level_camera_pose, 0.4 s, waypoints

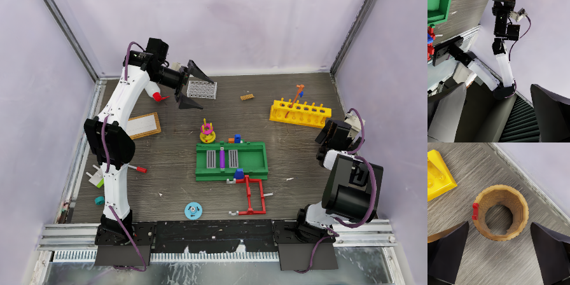R 448 885 493, 58 54 61, 73 -2 -68, 84. L -52 646 553, 89 46 -3, 42 -76 50, 87. Camera 950, -3 87 50, 100 3 0
R612721373558554561573498432084 L487662388589546497542424550087

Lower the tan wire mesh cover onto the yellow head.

R615719376560551562573499431084 L487661388589546497542424549088
